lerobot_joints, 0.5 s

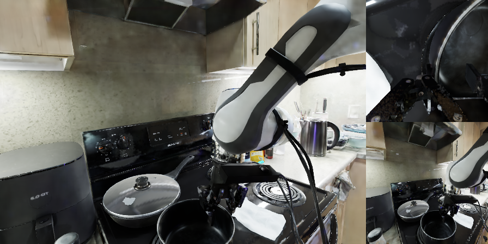R joints -17 -3 31 -146 17 146 19, 452 133 65, 4 16 -99, 31 94 16, 47. Camera 146 448 409, 81 -56 -17, -58 -81 -6
{"j1.pos": -16.9, "j2.pos": -3.1, "j3.pos": 31.1, "j4.pos": -145.5, "j5.pos": 17.5, "j6.pos": 146.4, "j7.pos": 19.1, "grip.pos": 53}

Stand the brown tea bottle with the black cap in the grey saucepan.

{"j1.pos": -17.1, "j2.pos": -5.7, "j3.pos": 30.8, "j4.pos": -145.5, "j5.pos": 18.5, "j6.pos": 144.0, "j7.pos": 17.9, "grip.pos": 53}
